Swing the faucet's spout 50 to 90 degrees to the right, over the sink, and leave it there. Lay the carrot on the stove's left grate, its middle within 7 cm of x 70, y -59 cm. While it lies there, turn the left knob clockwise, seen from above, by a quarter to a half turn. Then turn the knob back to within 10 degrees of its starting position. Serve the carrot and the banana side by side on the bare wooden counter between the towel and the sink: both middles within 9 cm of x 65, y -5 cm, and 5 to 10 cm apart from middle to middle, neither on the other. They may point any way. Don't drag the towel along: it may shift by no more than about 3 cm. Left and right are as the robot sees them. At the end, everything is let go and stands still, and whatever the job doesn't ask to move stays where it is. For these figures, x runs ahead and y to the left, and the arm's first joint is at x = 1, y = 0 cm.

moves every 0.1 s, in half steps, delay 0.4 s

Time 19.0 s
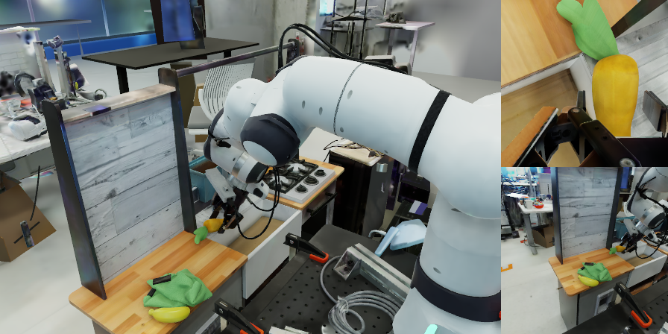C525 R470678511453588498452476584055e517551418

R500500496500498498470
R500500496500498498470
R502500498500498498470
hold
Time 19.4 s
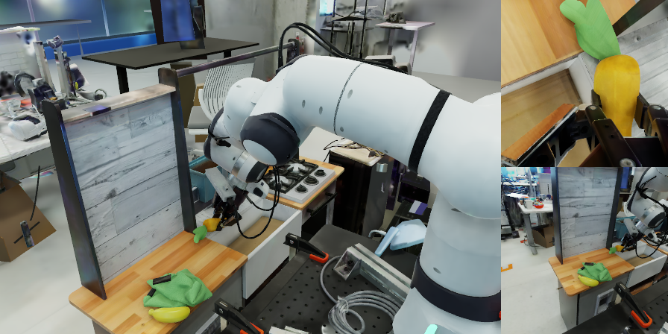C525 R470678511453588499452476584031e516551418

hold
hold
hold
R510488496
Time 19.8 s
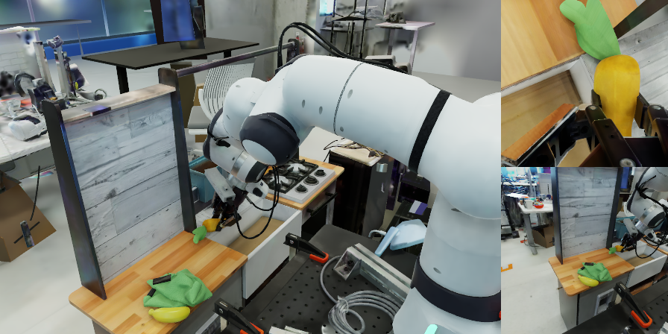C525 R470678511453588498451476584031e516551418

R522474493
R530460491
R533450486
R539438474498504504490
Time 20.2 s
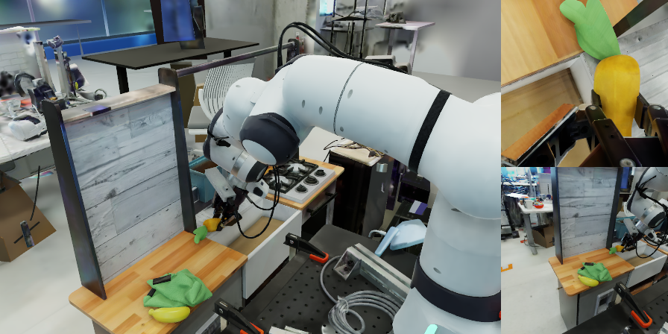C525 R470677511454589498451476584031e516550418

R542432464498508504490
R553412445498516504490
R561394431500522506490
R575380424502526506490
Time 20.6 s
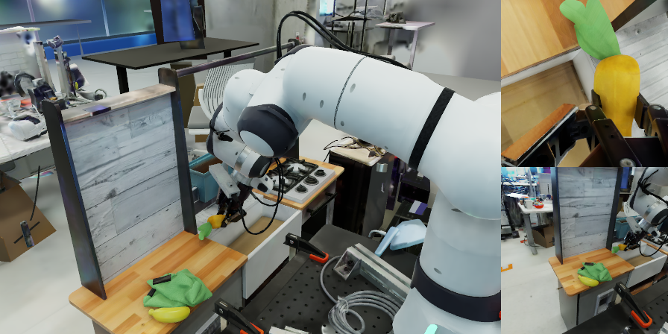C525 R475672511455589500451476584031e515543417

R585372424504528506490
R597370437504534504490
R608372451504538506490
R617378474506546506490
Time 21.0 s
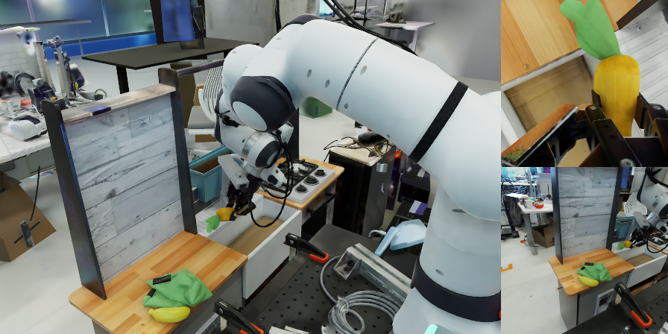C525 R484661505455589502457476587031e514529412

R622384494508550506490
R609402513508548506490
R593418528506546506490
R580432538506544506490
